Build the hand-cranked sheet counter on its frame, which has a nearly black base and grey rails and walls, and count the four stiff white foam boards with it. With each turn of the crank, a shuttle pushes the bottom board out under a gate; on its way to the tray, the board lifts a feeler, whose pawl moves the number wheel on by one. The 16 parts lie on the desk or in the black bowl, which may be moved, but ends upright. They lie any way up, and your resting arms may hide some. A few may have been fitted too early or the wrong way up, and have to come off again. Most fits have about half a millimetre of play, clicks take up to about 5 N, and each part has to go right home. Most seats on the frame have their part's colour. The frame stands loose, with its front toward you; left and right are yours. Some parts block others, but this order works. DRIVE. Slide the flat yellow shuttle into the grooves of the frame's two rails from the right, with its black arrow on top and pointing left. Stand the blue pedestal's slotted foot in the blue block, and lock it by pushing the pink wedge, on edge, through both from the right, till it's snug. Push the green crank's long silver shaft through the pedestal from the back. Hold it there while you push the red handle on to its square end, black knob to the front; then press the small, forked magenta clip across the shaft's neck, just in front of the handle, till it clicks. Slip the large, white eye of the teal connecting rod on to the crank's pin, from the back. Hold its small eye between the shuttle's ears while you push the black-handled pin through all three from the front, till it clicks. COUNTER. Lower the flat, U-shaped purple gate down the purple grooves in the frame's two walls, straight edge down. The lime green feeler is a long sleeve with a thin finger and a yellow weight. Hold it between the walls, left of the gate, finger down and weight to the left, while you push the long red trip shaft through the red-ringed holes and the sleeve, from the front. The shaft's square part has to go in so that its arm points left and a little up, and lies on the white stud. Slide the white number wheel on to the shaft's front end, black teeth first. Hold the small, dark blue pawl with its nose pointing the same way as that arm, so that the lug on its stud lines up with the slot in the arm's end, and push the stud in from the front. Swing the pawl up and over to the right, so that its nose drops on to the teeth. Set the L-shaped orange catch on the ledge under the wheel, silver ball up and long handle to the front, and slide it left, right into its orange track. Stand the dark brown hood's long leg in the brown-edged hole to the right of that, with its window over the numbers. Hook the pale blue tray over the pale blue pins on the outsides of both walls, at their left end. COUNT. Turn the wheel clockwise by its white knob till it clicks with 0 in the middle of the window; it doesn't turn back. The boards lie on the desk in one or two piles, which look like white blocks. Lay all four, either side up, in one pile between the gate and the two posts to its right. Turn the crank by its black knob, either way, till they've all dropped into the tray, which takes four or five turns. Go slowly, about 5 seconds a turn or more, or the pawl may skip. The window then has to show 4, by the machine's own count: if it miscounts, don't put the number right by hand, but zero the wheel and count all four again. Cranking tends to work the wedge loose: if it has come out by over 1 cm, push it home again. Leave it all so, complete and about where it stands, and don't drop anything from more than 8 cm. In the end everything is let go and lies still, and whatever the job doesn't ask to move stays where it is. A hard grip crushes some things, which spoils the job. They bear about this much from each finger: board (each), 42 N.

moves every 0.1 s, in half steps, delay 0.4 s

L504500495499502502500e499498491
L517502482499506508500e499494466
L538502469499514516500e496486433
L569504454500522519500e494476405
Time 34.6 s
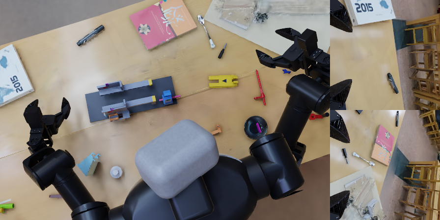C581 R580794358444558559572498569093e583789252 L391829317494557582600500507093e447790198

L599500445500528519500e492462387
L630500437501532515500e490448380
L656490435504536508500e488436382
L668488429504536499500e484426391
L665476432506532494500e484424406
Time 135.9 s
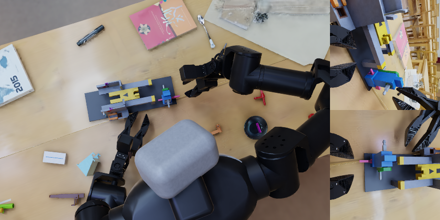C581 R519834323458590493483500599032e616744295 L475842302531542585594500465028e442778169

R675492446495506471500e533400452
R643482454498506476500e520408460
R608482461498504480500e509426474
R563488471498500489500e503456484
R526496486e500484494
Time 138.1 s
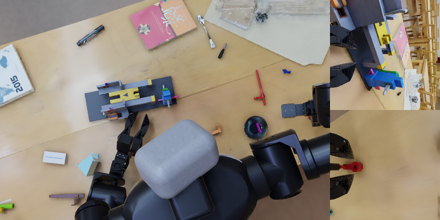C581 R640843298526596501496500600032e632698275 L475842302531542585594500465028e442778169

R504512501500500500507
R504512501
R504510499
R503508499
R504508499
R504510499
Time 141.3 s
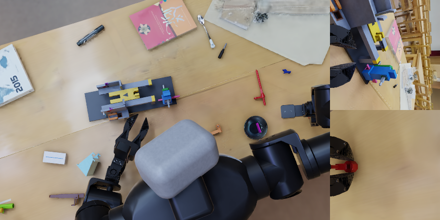C581 R642850298526597501497500600024e633705276 L475836297537537585591503459028e438775165

L509506492
L508504494
L506502496
L503502497
hold
hold
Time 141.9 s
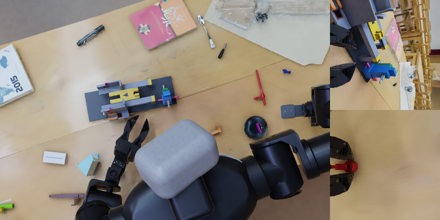C581 R642850298526597501496500600024e633705276 L476835296537537585591503459028e438774164

hold
L504494506502504501500e496504505
L518480523509514503500e491512520
L531458546520524505500e486524542
L544440564529534508500e479532562
L555430568535544514500e473536579
L563426564537552521500e466534594
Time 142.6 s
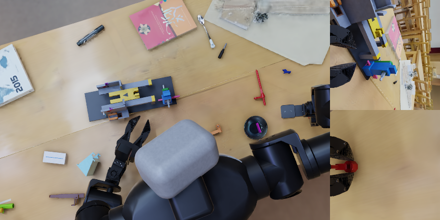C581 R642850298526597501496500600024e633705276 L477836296539537584590503457028e438774164

L562430553539558528500e461530607
L553442542539562534500e459520615
L538460532534562541500e457510620
L518478527532560547500e457498619
L499492523529554550500e459486613
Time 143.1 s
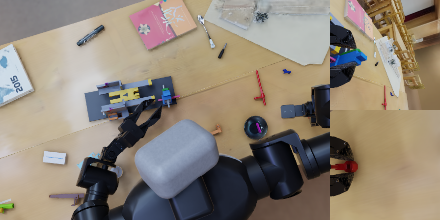C581 R642850298526597501496500600024e633705276 L493820309568522570563530428028e431782183

L478504522524546553500e462478603
L462506523521540550500e467472590
L456506525517532542500e474472576
L459506522512522534500e481476555
L474502514506512519500e489484532
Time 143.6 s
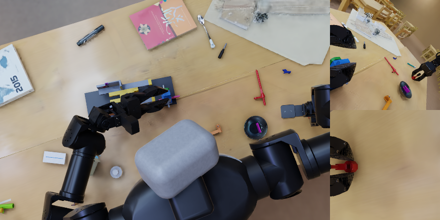C581 R642850298526597501496500600024e633705276 L499814314585540533499564423028e421783211

L490498509504504508500e495492513
L497500503
hold
hold
hold
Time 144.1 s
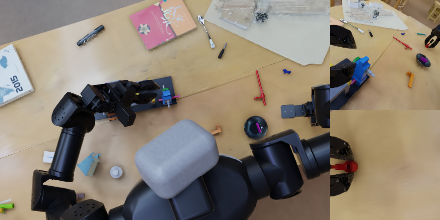C581 R642850298526597501496500600024e633705276 L491816318576561520465566434028e415778226

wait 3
L506514515499504508500e512500527
L519546543496514530500e536494580
L531556564495522547500e558484619
L531532557497518539500e554480603
L517508529500508517500e526488547
L506502506
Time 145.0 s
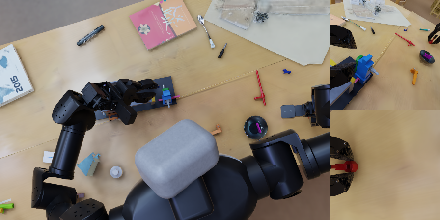C581 R642850298526596501496500600024e633705276 L490820320571568518457562434028e417777229

hold
hold
hold
hold
hold
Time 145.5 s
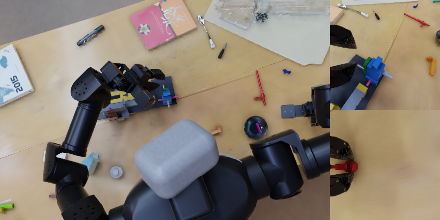C581 R642850298526596501496500600024e633705276 L494826329557582511439550438028e425775245

hold
hold
hold
L500500500500500500477
L500500500500500500477
L500500500500500500484
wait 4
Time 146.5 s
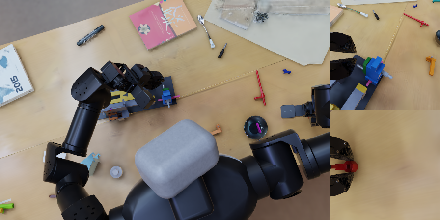C581 R642850298526596501496500600024e633705276 L495826329557582511439550438007e425775245

hold
L504504495
L510508491
L510510489
L510510489
L507506492
L504504493
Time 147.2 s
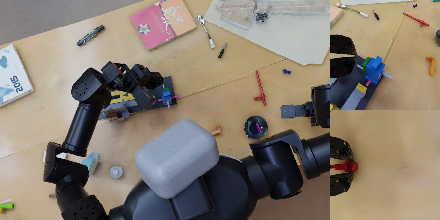C581 R642850298526596501496500600024e633705276 L495827328556582511439550439003e425775245

L502502494
L500502494
L498502493e488494498
L498502495e487494500
L496500499
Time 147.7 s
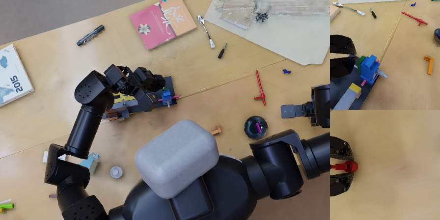C581 R642850298526596501496500600024e633705276 L497828326557582510439550439003e425776244

hold
hold
L466484499500498500500e482494492
L397444498502494501500e443482470
L341410496508490503500e415468452
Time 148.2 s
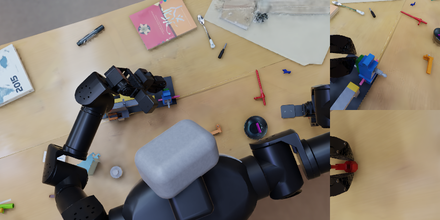C581 R642850298526596501496500600024e633705276 L497828325557582511439550439003e423775242

L360418496509492505500e429470454
L436462497505496504500e467486478
L490492499
hold
hold
hold
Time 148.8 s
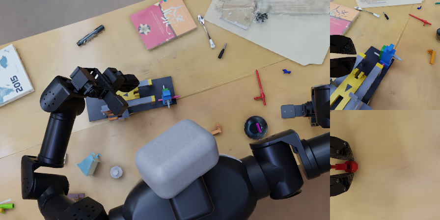C581 R642850298526596501496500600024e633705276 L472814324555582515441551438003e411770236

L468498500500494500500e489496490
L389482498499484504500e460480463
L298454490501470509500e430458434
L245424480506462515500e416436412
L245402466510466520500e419424409
L291398462510474520500e438424422
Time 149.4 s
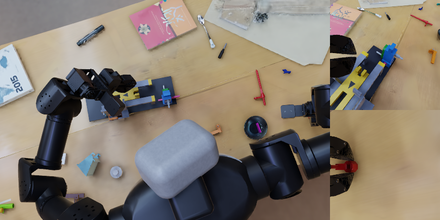C581 R642850298526596501496500600024e633705276 L470813323554582516442551437003e409770234

L371424470508484513500e462448449
L450468487504492506500e486478478
L493496496
hold
hold
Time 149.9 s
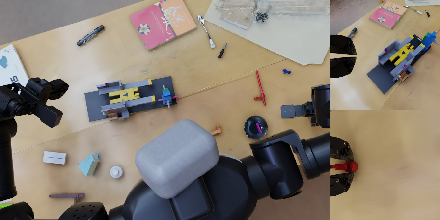C581 R642850298526596501496500600024e633705276 L412792316537587534454548425003e391754215

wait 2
R493496502501498503490e498492499
R474482508508492509490e496472501
R447462513515484518490e487444500
R420444511519482525490e478422503
R395430504521482531490e468412508
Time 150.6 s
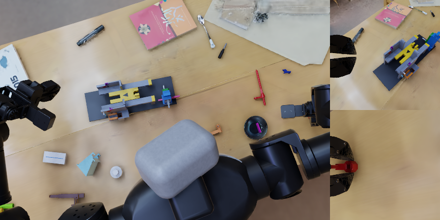C581 R642850298526597501496500600024e633703276 L409790315535587535455548425003e390752212

R380418497522484533490e458410511
R375412489518488534490e451414515
R387418484516494529490e450426517
R410434486511498523490e457446515
R443460487504498514490e471468509
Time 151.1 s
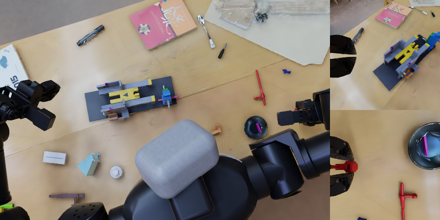C581 R624839302506598519485482597024e629690277 L409790315535587535455548425003e390752212

R483484494e486486504
R498496499
hold
hold
hold
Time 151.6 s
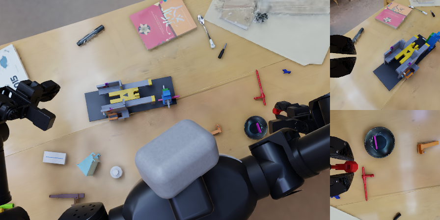C581 R597821300481593531486466593024e618674280 L409790315535587535455548425003e390752212

R496500501501500503490e502502501
R487506502502502505490e508512503
R474516502501502509490e516526503
R459524503503502516490e524540504
R447530507506502521490e530554506
R435534505505504523490e534566505
R422536505507506528490e535578502
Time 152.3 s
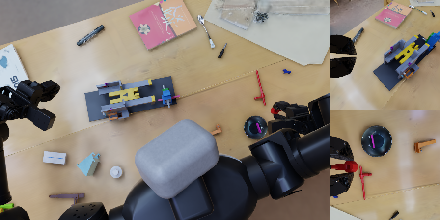C581 R595822300478592532487465593024e619676280 L409790315535587535455548425003e390752212

R411536506508508532490e537590498
R406536504507510534490e534600495
R399530505509512537490e529608489
R395526504508516539490e524616481
R392522505508520539490e515622474
